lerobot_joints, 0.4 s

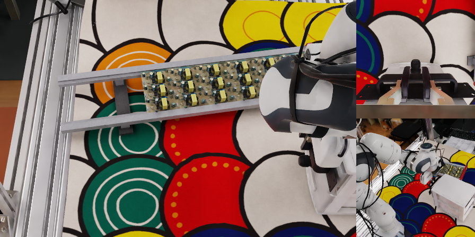R joints -2 -8 -7 -152 -1 145 -51, 412 -60 160, 0 0 -100, 100 -3 0, 18. Camera -7 207 892, 54 -3 -84, -2 -100 2
{"j1.pos": -2.1, "j2.pos": -8.0, "j3.pos": -6.6, "j4.pos": -152.4, "j5.pos": -1.5, "j6.pos": 144.8, "j7.pos": -51.1, "grip.pos": 22}

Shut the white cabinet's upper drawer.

{"j1.pos": -2.7, "j2.pos": -7.8, "j3.pos": -7.3, "j4.pos": -152.1, "j5.pos": -1.9, "j6.pos": 144.8, "j7.pos": -52.1, "grip.pos": 22}
